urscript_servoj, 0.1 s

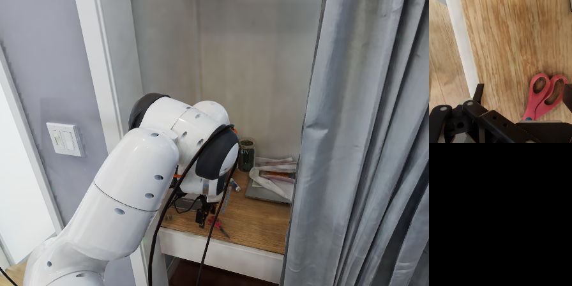R joints -17 38 30 -117 -26 149 114, 569 161 32, -1 9 -100, 99 12 0, 88. Camera -72 -339 771, 74 52 -43, 57 -82 -2
servoj([-0.2940, 0.6683, 0.5224, -2.0413, -0.4581, 2.6039, 1.9964])
rq_move(0)

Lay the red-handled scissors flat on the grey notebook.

servoj([-0.2938, 0.6673, 0.4862, -2.0389, -0.4273, 2.6254, 2.1332])
